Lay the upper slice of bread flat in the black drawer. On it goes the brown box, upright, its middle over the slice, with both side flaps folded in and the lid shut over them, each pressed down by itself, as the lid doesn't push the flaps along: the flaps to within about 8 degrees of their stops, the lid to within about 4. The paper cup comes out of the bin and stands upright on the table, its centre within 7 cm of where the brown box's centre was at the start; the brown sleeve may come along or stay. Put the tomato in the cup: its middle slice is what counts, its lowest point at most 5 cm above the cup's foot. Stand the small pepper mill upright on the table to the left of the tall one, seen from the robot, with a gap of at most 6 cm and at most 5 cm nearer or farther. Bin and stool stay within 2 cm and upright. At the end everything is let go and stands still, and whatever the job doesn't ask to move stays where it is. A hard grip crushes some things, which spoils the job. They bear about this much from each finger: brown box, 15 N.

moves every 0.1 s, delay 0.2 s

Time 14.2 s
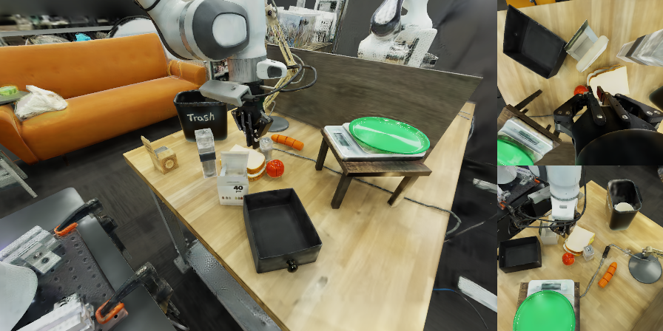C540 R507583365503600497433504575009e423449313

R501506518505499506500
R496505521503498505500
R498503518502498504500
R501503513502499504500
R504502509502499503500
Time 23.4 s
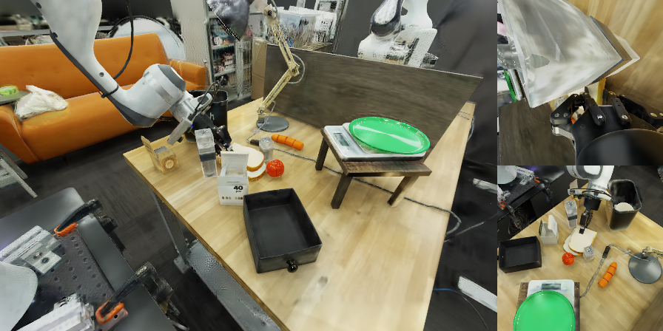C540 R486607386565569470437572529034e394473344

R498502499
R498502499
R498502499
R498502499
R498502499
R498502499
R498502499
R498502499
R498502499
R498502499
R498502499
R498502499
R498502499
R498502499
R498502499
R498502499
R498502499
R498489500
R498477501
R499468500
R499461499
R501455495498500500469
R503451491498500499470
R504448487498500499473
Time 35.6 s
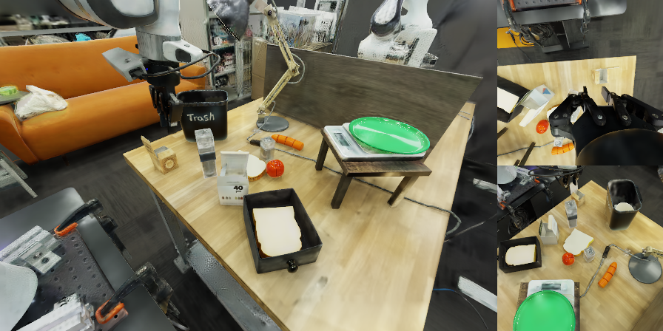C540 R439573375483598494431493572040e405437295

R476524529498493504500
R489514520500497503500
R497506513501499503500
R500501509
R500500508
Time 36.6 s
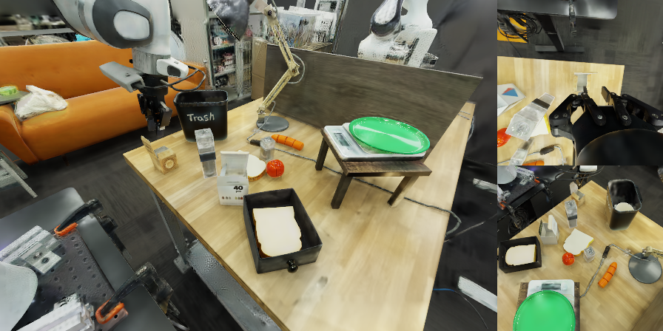C540 R429582386479597491425490565040e404441308

hold
R499499499
R499498499
R499498498
R498498498
R498498498
R499498499
R499498499
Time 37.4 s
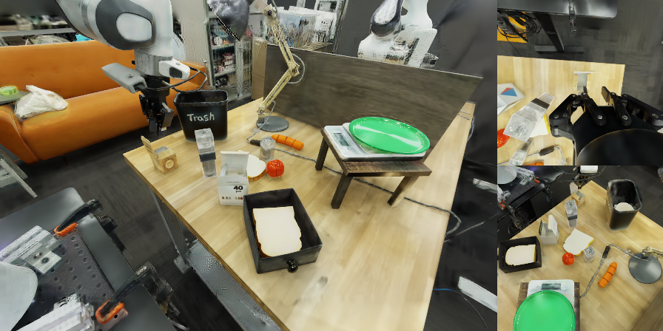C540 R429583386479597491425490565040e404442309

R499498499
hold
R499516499500503500500
R498533498500506500500
R498540498500505499500
R500543498500504498500
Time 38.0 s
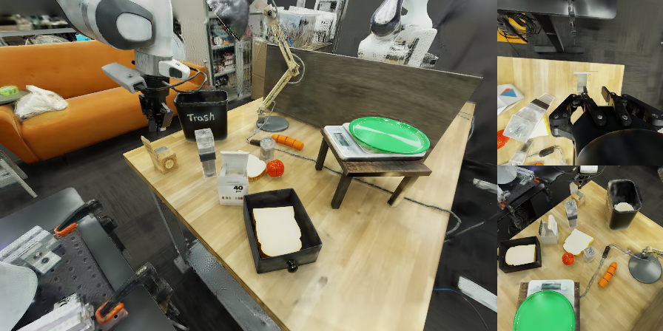C540 R428584386477597491426489567040e404442310

R500537500
R499530503
R498524505502500498491
R498521506502499498491
R498517506502499498494
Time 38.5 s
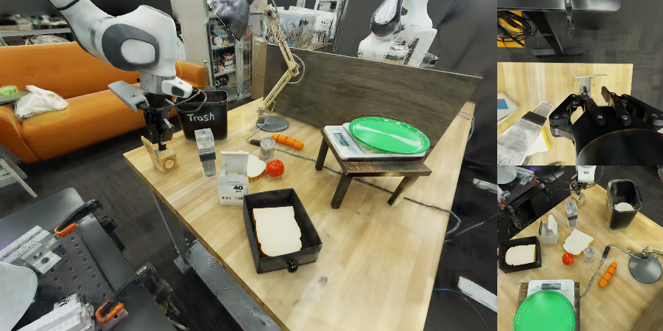C540 R428594384477597489429490569037e405446316

R499514506
R500510506502500498476
R500508506503500499476
R500507506503500499479
R500507505502500498489
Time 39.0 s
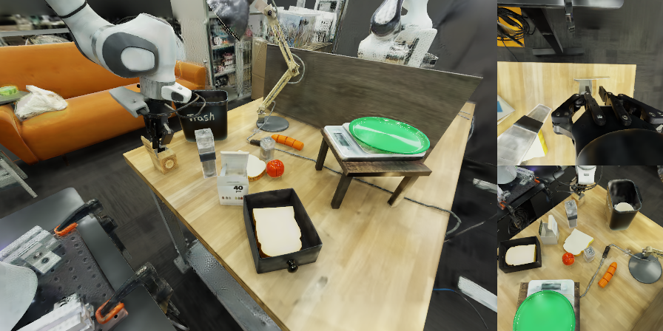C540 R427597384477597489428491569018e405447318

R501508502493500490500
R501507500484500481500
R501504500479501476500
R499501502477501475500
R501499501477501477500
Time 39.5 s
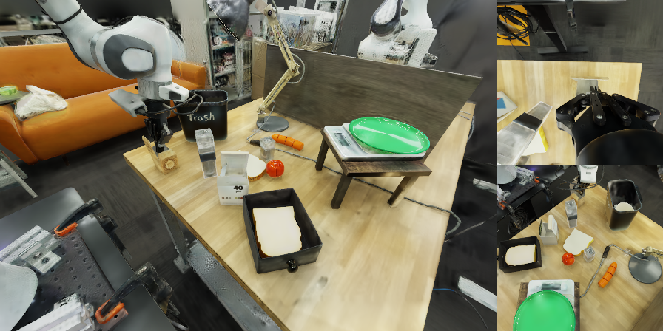C540 R427599385489598481427505568007e402449321

R507498500478502477500
R512497499479502477500
R513496500480502477500
R513496500485501482500
R512496501490501487500
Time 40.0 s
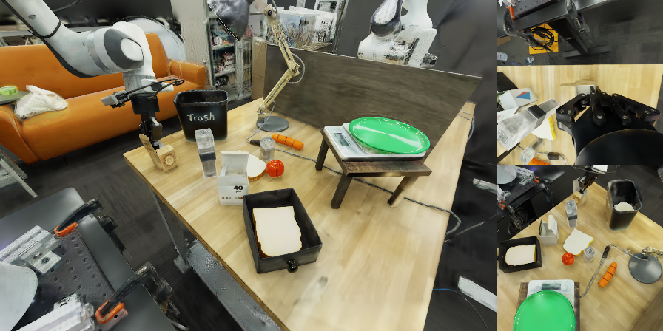C540 R424600385511590458432538563007e394455329

R512495500494501491500
R513492498496502493500
R512492497503502501500
R511493496509501508500
R508495496513501512500
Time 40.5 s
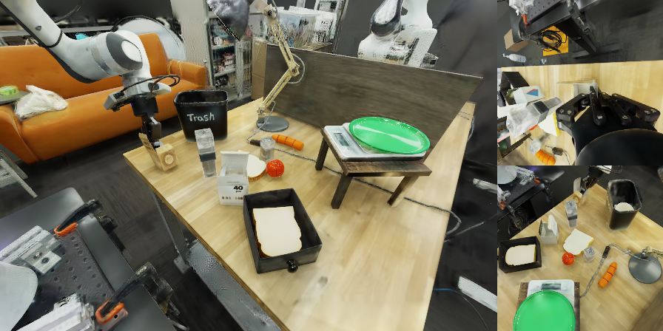C540 R425601386518586453435546560007e391459333

R503496494515500515500
R499496492514500515500
R494497492513500514500
R491497493510500511500
R491496493508500508500
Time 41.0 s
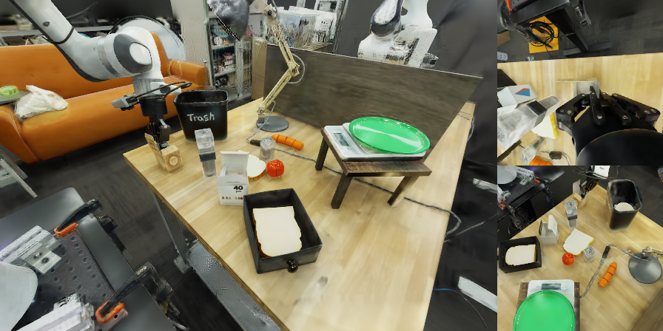C540 R429602386505593465431529566007e396456330

R491495495505500505500
R491494496504500503500
R492493496503500503500
R492493496503500502500
R494493496503500502500
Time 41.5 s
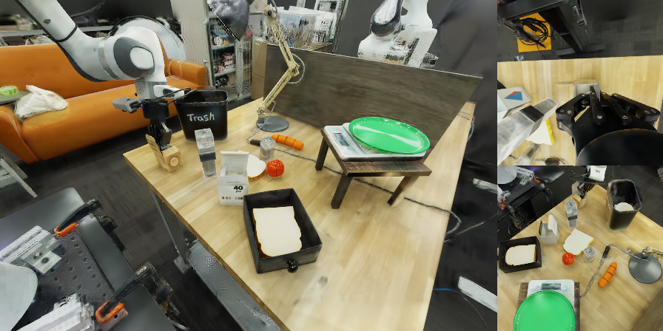C540 R428603386501595469430523567007e398454328

R497494497
R499496498
hold
hold
R500503501
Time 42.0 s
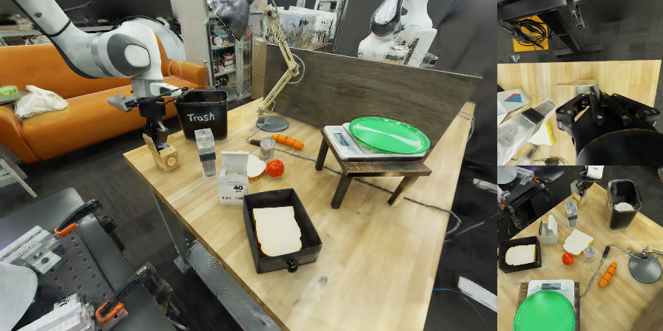C540 R427601384499596472429519568007e399452326

R500503501
R501503502
R501503502
R501503502
R501503501
R501503502
R501503502
R501502502
R501501502
R501500502
R501500502
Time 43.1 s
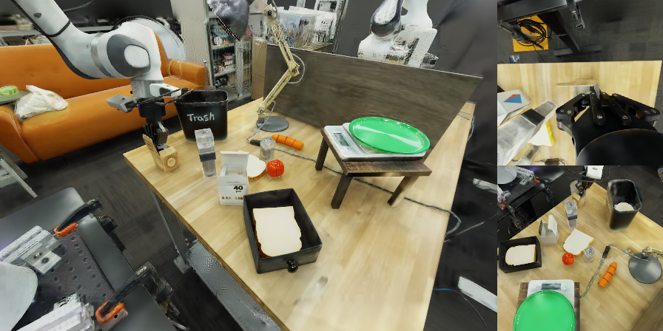C540 R427601384499596472429519568007e399452326

hold
hold
hold
hold
hold
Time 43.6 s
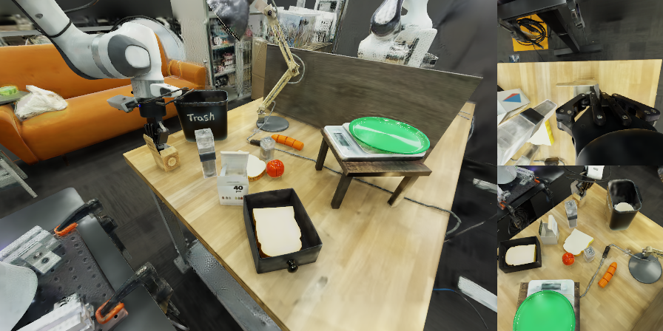C540 R427602385499596472429519568007e399452326

R502500501
R505502502499499500500
R505502502
R505502502
R505501500
R504500499
R505499496493499494500
R507498494486499487500
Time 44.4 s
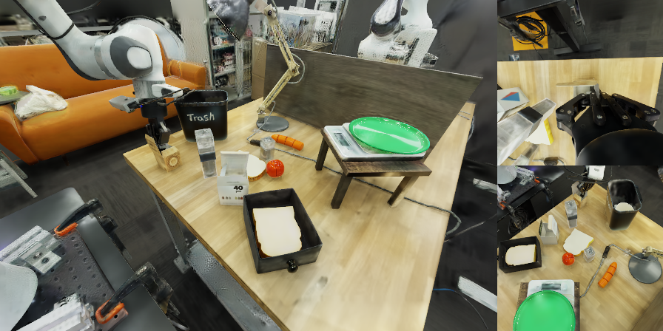C540 R428603386500596472429520568007e398454328

R508497494485499486500
R507497497488500486500
R507495497493500491500
R510491495497500495500
R511485494499500497500
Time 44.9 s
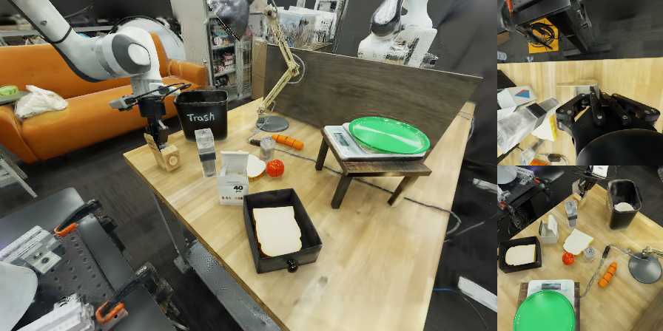C540 R428602385509592461431534564007e396456330

R511479493
R507469493500500500500
R503460493501499501500
R501463493502499503500
R500468492503499504500
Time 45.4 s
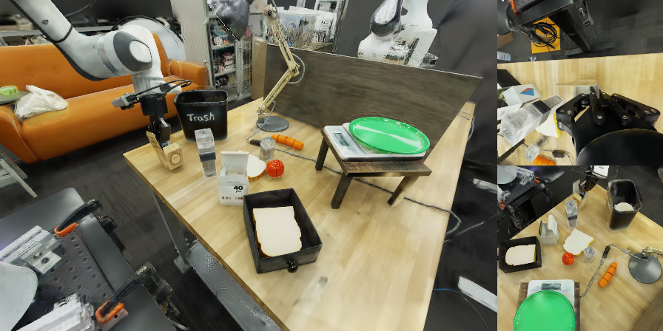C540 R431599386509592462432534565007e395455329

R500478488502499503500
R499486486
R498491486
R497493488
R497493489
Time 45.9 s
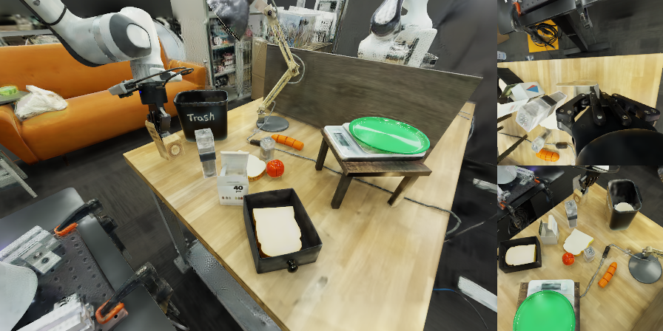C540 R432592386507593465431530566007e397451324

R497493491
R498494494
R500495497
R501498499
hold
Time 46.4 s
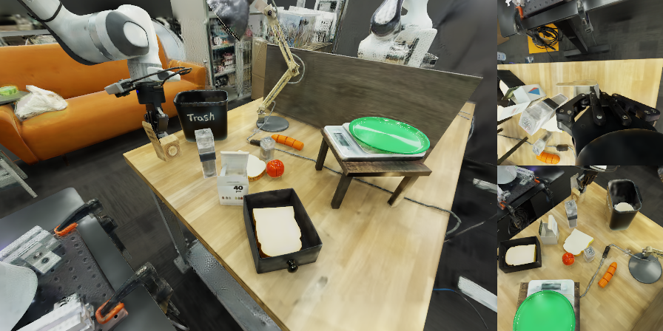C540 R430591384506593465431529566007e397449322

R502502500
R502502501
R501502501
R501502502
R501502502
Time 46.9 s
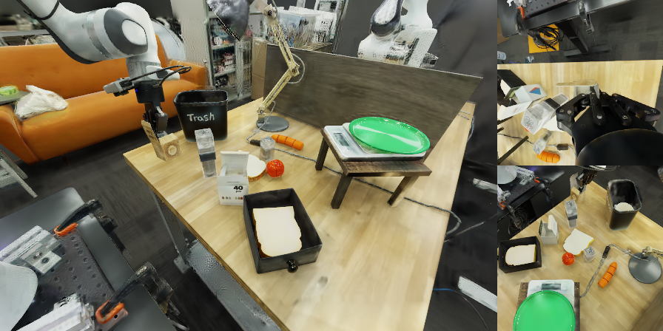C540 R431590383506593465430529565007e397448321

R501502502
R501502502
R501502502
R503476500
R506450498
R507428497500502500500
R507414495501503500500
R509415491502504501500
R511423486502505501500
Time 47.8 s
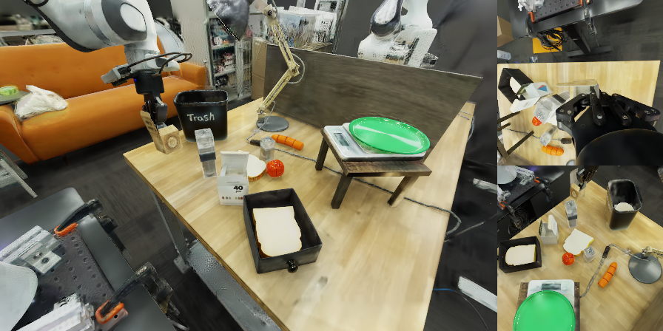C540 R433577383507593463430531564007e398445315

R520439479502507501500
R528453473501508500500
R538470466501510500500
R545482461501511500500
R548494456501512501500
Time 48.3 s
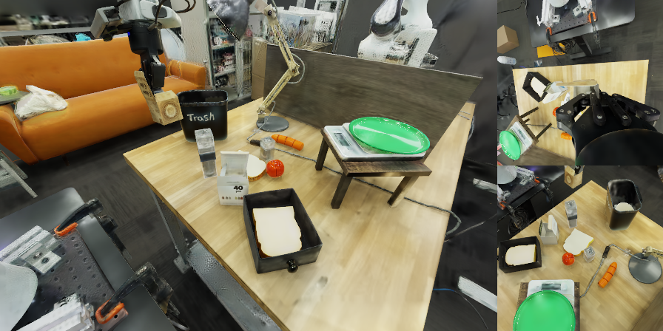C540 R442554377504593463435531570007e401438301

R549501454501512501500
R547503454501512502500
R546502457502511501500
R546501460502510501500
R546500462503510501500
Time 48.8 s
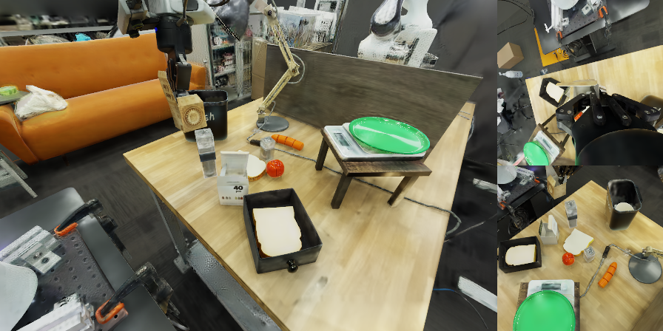C540 R463553361498592461449532580007e406437295

R547501464503510501500
R548503464504510500500
R550508466503509500500
R552514469503509500500
R552524471503509500500
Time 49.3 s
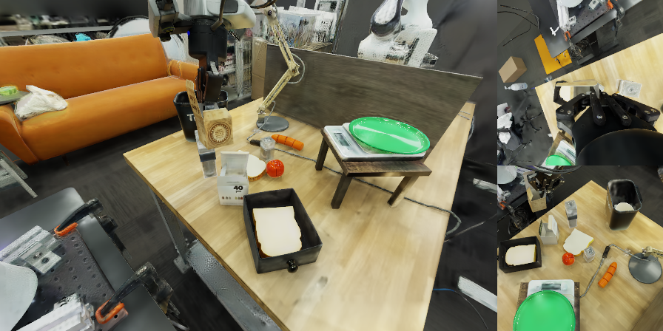C540 R481553344492592463462532587007e410437294

R552532475502509500500
R550540478502509500500
R549545480502509499500
R548549481502508499500
R548550482502508499500
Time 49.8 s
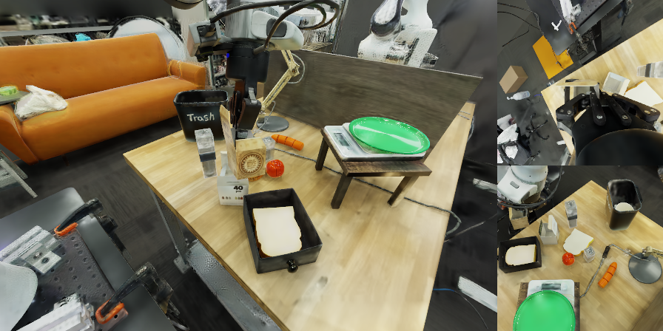C540 R498562330487593465473531591007e417441299

R545545484502507499500
R542540486502506499500
R532528495502504499500
R522517503
R514508509503500499500
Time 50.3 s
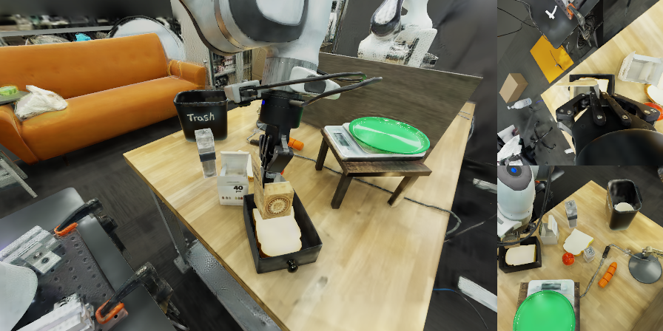C540 R511577320483592465483532593007e426448310

R509504513503499499500
R506502512504499499500
R505502508503499499500
R503502504
R502502500
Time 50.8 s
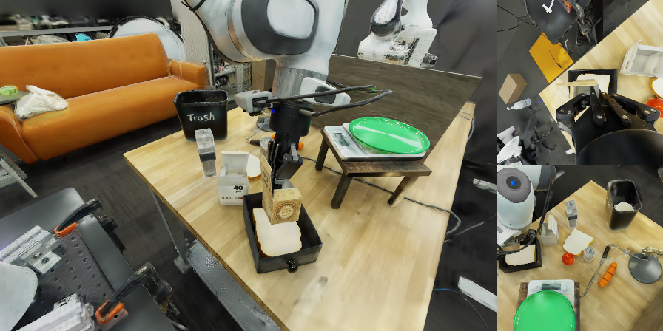C540 R513579322484593467483530594007e428451313

R501502499
hold
hold
hold
hold
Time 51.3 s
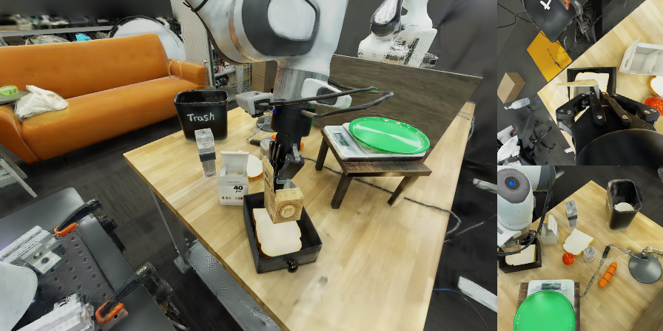C540 R514579322484593467483530594007e429452313

hold
R501516500504500500500
R502532500507500501500
R502540499509500502500
R501543496508500502500
R500535496507500502500
R498526498506500501500
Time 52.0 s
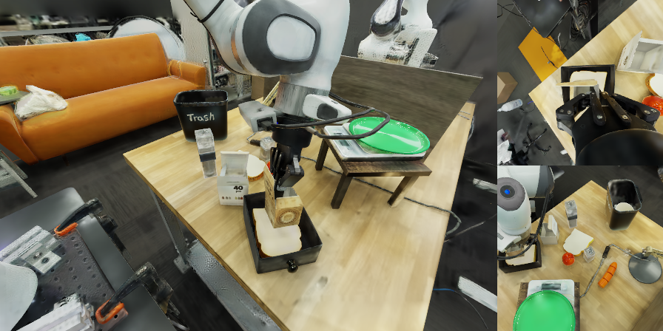C540 R515589323483595475483522596007e432454314

R497517500506500501500
R496510501506500501500
R496506501505500501500
R496503499504500501500
R495502499
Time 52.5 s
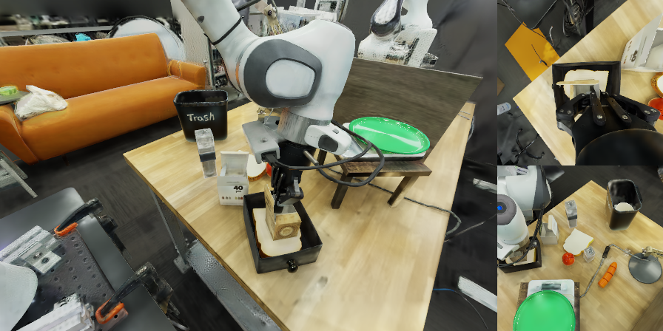C540 R516596323481597482483515597007e437457314

R495501499
R495496500509500501500
R495491502518500503500
R495488499522500503500
R495483495523500504500
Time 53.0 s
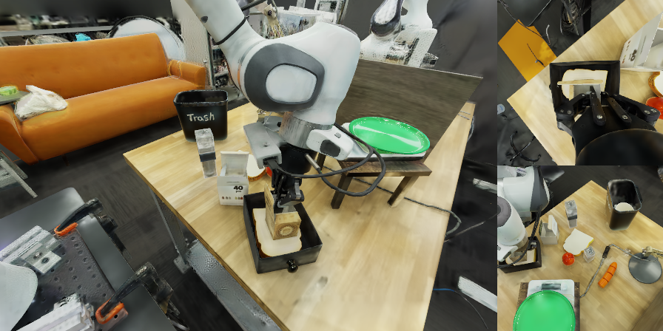C540 R516597324480597489482507598007e438457312

R494481495523500503500
R491481498524500504500
R488484501524499505500
R486488502524499506500
R486490502518499505500
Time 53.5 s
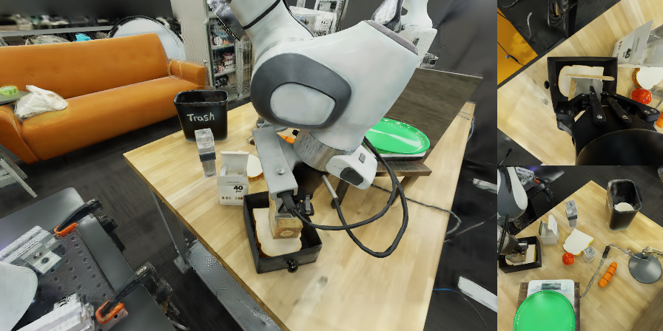C540 R519594322477596517483479596007e442455303

R487491503512499504500
R487492504506499503500
R487492506503499502500
R487492506502499502500
R488492505
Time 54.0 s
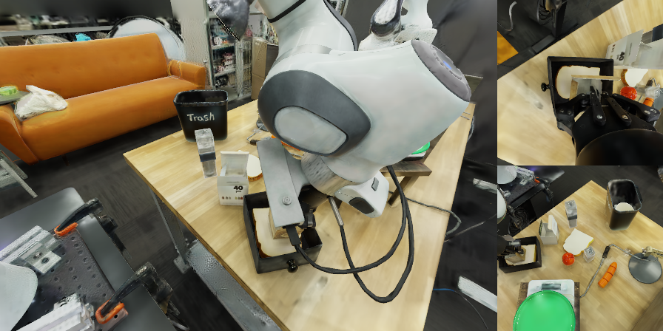C540 R519594322474592531484465592007e445454297

R489492502
R491494500
R494496499
R497499499
R499500499
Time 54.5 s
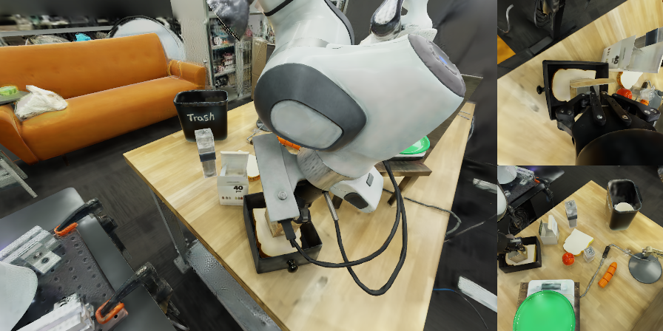C540 R516592323473591532484463591007e444453297

R501502499
R501502499
R502502499
R502502499
R502502499
R502502499
R502502499
R502502499
R502502499
R501506504490500499500
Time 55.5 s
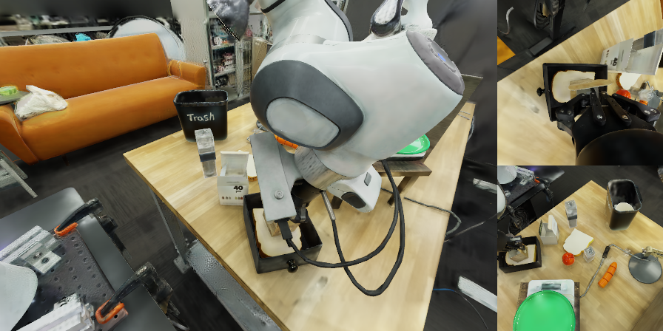C540 R515591323473591532484463591007e443453297

R501510508480500498500
R501513510475501498500
R503514513475501497500
R506512509482501497500
R510510501488502497500
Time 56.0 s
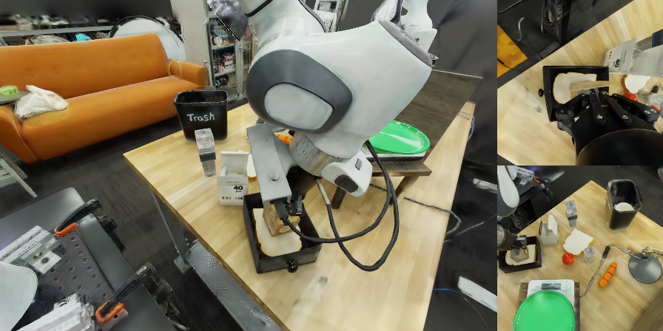C540 R513593326472595516483479596007e441453301

R512507494492502497500
R512504492495502498500
R511503493496502498511
R509502497497501498511
R507503499497501498508
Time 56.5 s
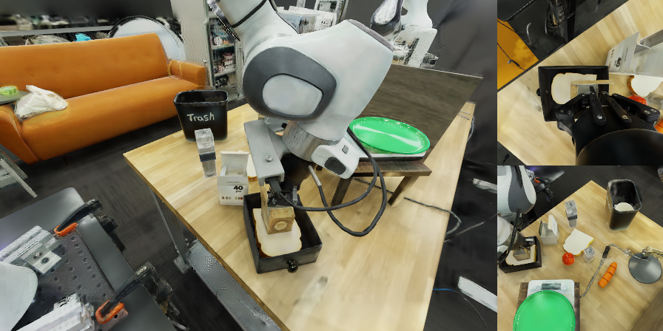C540 R514595326474596508483487598009e440455306

R504503500
R502502501
R500501502
R499500503
R499500502
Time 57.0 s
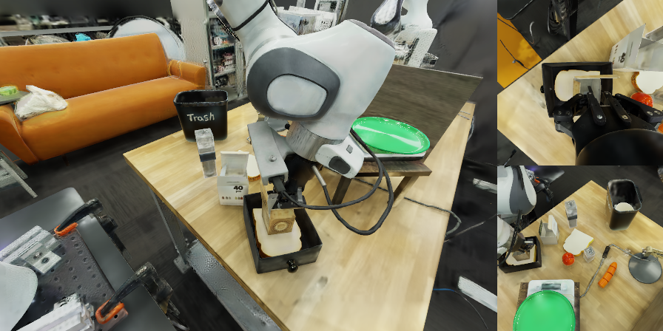C540 R516595326475597505484491598018e440455307

hold
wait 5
R503484499
R507469498
R508462496
R506458495501501499500
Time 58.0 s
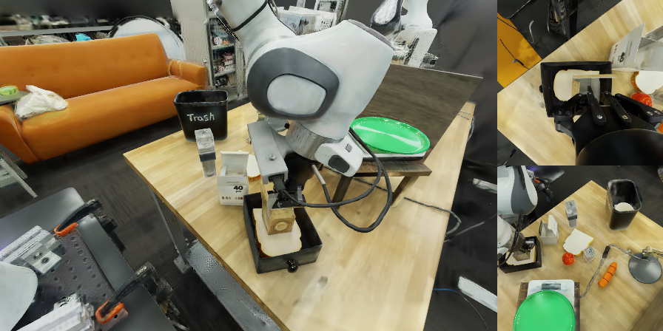C540 R517594326476597505483491598018e440455306

R502466491499502495508
R498475488498503491508
R494485485496505486526
R492492483494506481520
R488494487496504485531
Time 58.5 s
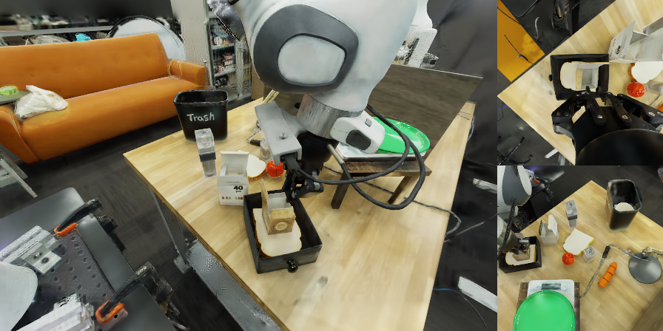C540 R523585324486599503485495599029e436451303

R485494492498503491522
R486494495500501496513
R490493494
R492493494
R492494495
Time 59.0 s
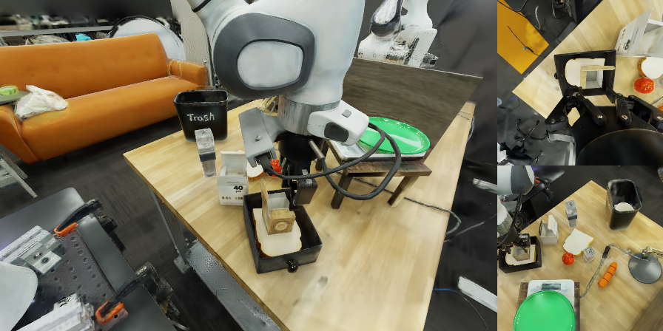C540 R522585322499600499488501599060e431447302

R492494497
R494496499
R496498500
hold
hold
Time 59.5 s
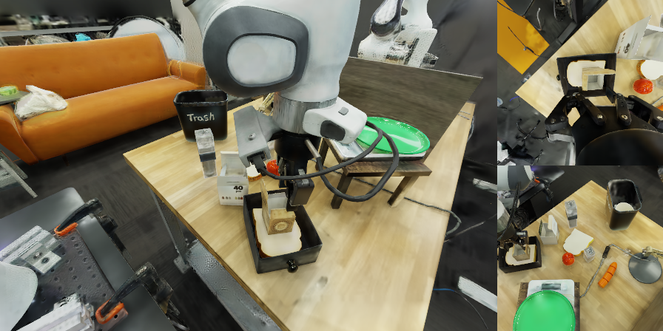C540 R520583320500600499488501599060e429446301

R502501500
R503501500
R503501500
R503501500
R503501500
R503501500
R502501500
R502501500
R501509501
R500517502500499500500
R500517502
R499515503
R499511504
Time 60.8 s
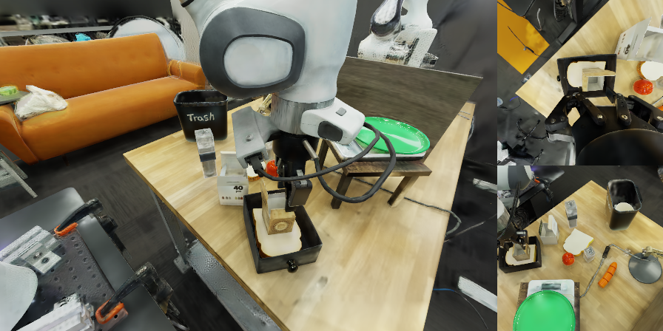C540 R520585320500600498488502599060e429446301

R499507504
R500504504502499501492
R500502505502499501492
R499504504502499501487
R499505502501499501493
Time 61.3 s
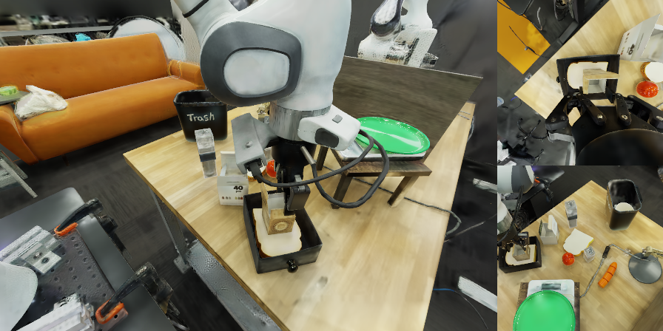C540 R519587320500600498488502599052e430447302

R500507500501499500488
R500508499501499500493
R500509499501499500487
R499509499501499501492
R498509499501499501484
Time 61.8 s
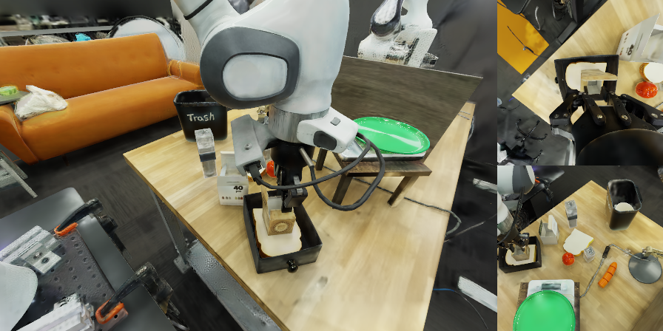C540 R519588321500600499488501599036e431447303

R498508499501499500490
R498507500500499500493
R498506500
R498505500
R498503500
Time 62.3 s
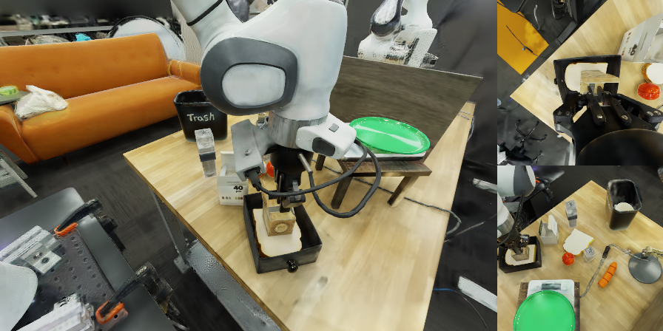C540 R519590320500600499488501599020e431448304

R498503500
R498502500
R498502500
R498502500
R499502499
R499502499
R499501499
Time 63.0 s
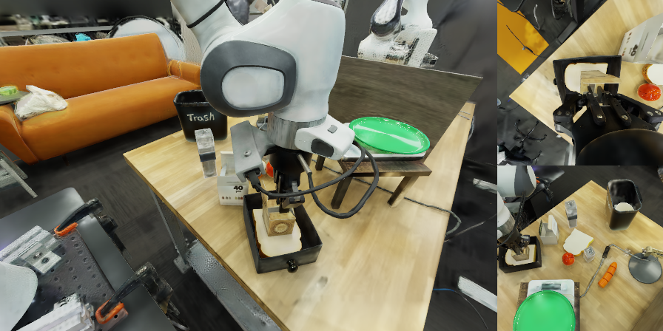C540 R519591321500600499487501599020e432448304

hold
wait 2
R500475499
R500450498
R499433498
R494422499
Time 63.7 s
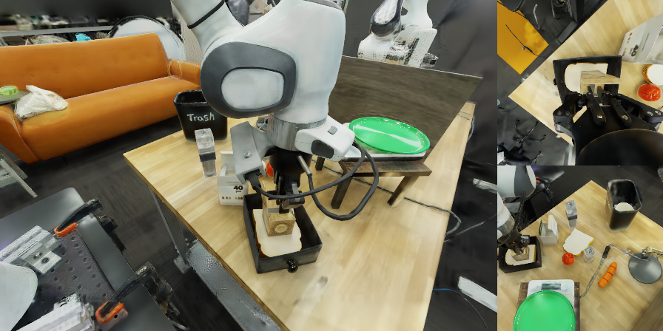C540 R520589320501600499486501599020e430447302

R491438500
R490458500501502502500
R490479498499502502500
R490491496498502503500
R490496496497502503500
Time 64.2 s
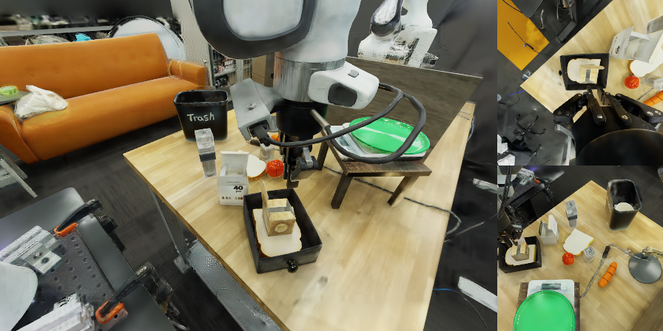C540 R520571321502600502485499599020e423441294

R492495496497502502500
R495494497
R497494498
R498494499
R499496499
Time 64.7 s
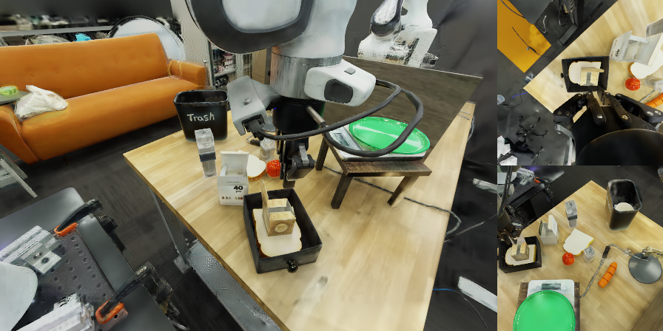C540 R518571320500600499487501599020e422440293

R499498500
hold
hold
hold
hold
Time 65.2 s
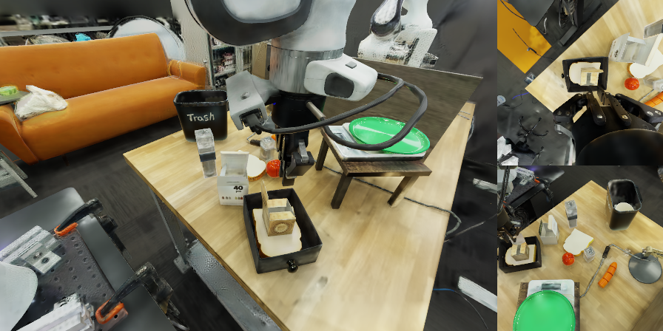C540 R518569320500600499487501599020e422440292

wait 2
R487499497498500516500
R483498496498500519500
R474494494497500533500
R484495497498499528500
R481498497497499535500
R478502499496498540500
